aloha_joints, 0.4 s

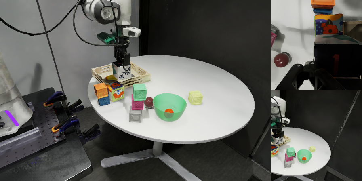R joints 8 12 -8 -134 5 144 3, 509 0 169, -3 2 -100, 11 99 2, 66. Camera 119 -682 521, 49 69 -53, 82 -57 0
[0.143, 0.203, -0.147, -2.343, 0.084, 2.507, 0.050, 0.75]

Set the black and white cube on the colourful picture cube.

[0.156, 0.136, -0.147, -2.417, 0.037, 2.544, 0.048, 0.29]
